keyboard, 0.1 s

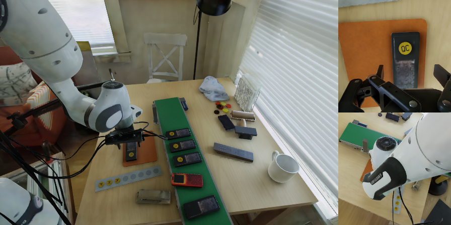R -201 646 464, -1 100 -2, -99 -1 -15, 89. Camera 679, -1 68 74, 100 2 0

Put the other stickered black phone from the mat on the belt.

> f2 s1
